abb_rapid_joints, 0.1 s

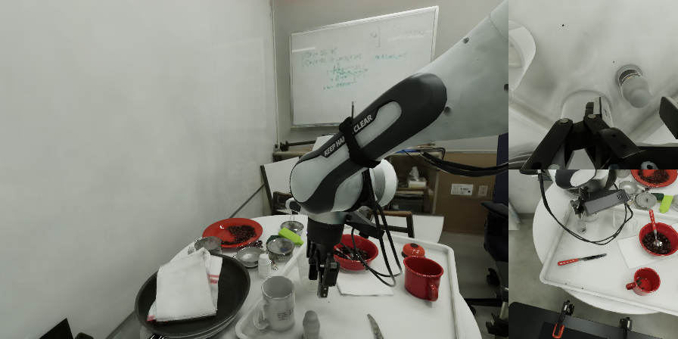R joints -113 -48 121 -121 71 131 -76, 563 99 129, 8 12 -99, -64 77 5, 56. Camera 392 564 534, 56 -79 -25, -83 -56 -7
MoveAbsJ [-113.1,-48.4,120.8,-120.8,71.1,131.4,-75.9], vmax, fine, tool0;
g_MoveTo 55.7;

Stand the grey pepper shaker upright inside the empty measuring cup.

MoveAbsJ [-110.2,-51.6,119.1,-117.7,65.1,129.1,-64.5], vmax, fine, tool0;
g_MoveTo 55.3;
